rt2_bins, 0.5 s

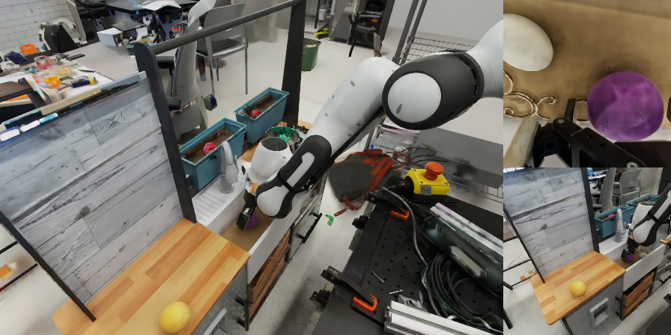R 688 -10 -77, 21 9 -97, -22 97 4, 88. Camera 299 471 686, 46 -60 -65, -79 -61 0

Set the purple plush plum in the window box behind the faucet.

0 129 128 129 128 128 128 157
